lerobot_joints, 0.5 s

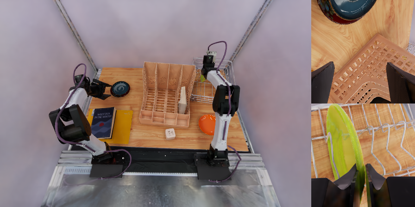R joints 1 133 111 -11 27 2, 618 -373 127, 75 -45 -49, -38 -89 24, 7. L joints 20 94 67 -26 28 -56, 407 344 153, 65 -24 -72, 66 -28 69, 60. Camera -108 12 855, 51 2 -86, 2 -100 -1
{"right_j1.pos": 0.6, "right_j2.pos": 133.2, "right_j3.pos": 110.8, "right_j4.pos": -11.1, "right_j5.pos": 27.0, "right_j6.pos": 1.6, "right_grip.pos": 8, "left_j1.pos": 20.4, "left_j2.pos": 94.2, "left_j3.pos": 67.4, "left_j4.pos": -26.3, "left_j5.pos": 27.6, "left_j6.pos": -56.3, "left_grip.pos": 71}

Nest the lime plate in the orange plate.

{"right_j1.pos": 0.8, "right_j2.pos": 131.0, "right_j3.pos": 113.9, "right_j4.pos": -14.9, "right_j5.pos": 28.3, "right_j6.pos": 0.4, "right_grip.pos": 0, "left_j1.pos": 21.2, "left_j2.pos": 93.0, "left_j3.pos": 67.9, "left_j4.pos": -31.6, "left_j5.pos": 27.4, "left_j6.pos": -55.6, "left_grip.pos": 72}
